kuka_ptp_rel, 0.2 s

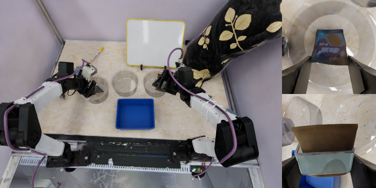R joints 12 72 39 -2 -17 36, 328 -167 135, 70 45 -56, 1 -79 -62, 74. L joints -6 89 54 -20 25 33, 356 215 88, 48 -47 -74, -72 -69 -3, 63. Camera -123 -47 864, 49 -2 -87, -5 -100 0

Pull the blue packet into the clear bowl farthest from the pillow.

R: PTP_REL {A1 0.03, A2 0.06, A3 -0.10, A4 0.33, A5 0.00, A6 -0.17}
R: GRIP(34.1)
L: PTP_REL {A1 0.12, A2 0.30, A3 0.06, A4 -0.01, A5 0.32, A6 0.33}
L: GRIP(60.8)
